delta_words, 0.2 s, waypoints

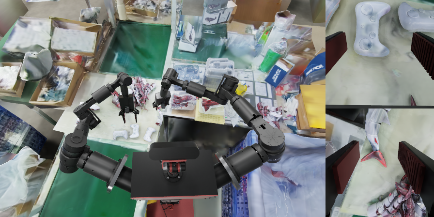R -43 1190 639, -12 99 11, -97 -10 -24, 49. L -258 1224 544, 4 88 -47, -100 1 -7, 77. Camera 1318, -2 88 47, 100 2 0

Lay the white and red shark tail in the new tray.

R down 15 away 2 cw 1 open 3 L right 0 open 1
